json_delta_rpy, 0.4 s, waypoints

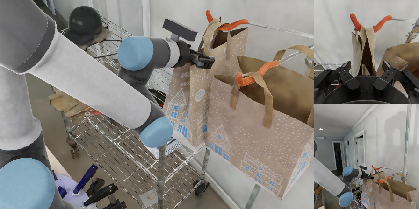R 583 45 250, 89 4 -46, 5 -100 1, 85. Camera -5 -420 785, 47 52 -71, 74 -67 0

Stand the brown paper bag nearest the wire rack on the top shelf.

{"arm": {"position": {"x": 3.6, "y": -0.2, "z": 0.9}, "rotation": {"roll": 0.2, "pitch": -0.5, "yaw": 0.0}}}
